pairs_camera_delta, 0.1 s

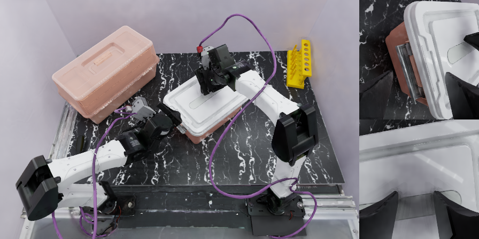R 111 -128 957, -30 -10 95, 87 -43 23, 50. L -37 -4 892, 14 -55 82, 69 -55 -48, 76. Camera 941, -3 -50 -86

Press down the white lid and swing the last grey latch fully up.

R: position x=+7 y=+23 z=+18 rotation rx=-3.5 ry=+3.0 rz=-0.3 grip=+1 | L: position x=-7 y=-2 z=-8 rotation rx=+5.8 ry=+5.5 rz=-16.0 grip=+13
